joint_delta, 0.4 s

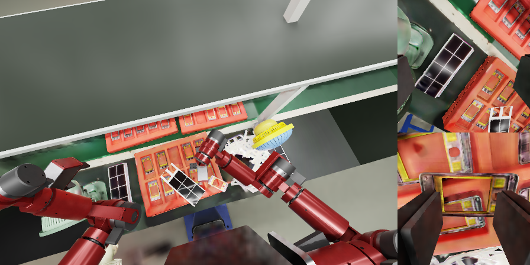R joints 158 -115 -121 -44 22 111 -38, 347 -39 104, 0 0 -100, 98 -17 0, 38. L joints -138 -113 88 -113 36 142 -23, 419 430 299, 27 1 -96, 64 -75 17, 78. Camera 275 -8 904, 30 -8 -95, -25 -97 0

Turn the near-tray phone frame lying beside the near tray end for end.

R477510493502502479493483
